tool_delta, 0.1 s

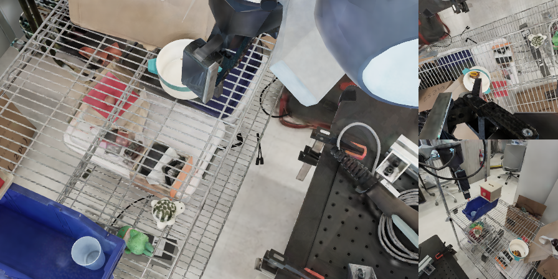R 35 393 297, -1 98 18, -68 13 -72, 88. Camera 848, 0 89 46, 100 0 0

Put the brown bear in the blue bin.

R401488573501509504500
